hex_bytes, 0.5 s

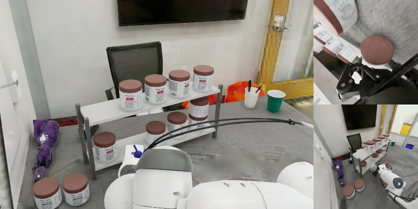R -81 779 913, -1 56 83, -73 56 -39, 88. Camera 843, 0 48 88, 100 0 0

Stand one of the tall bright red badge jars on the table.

7FA8058038008008000B9
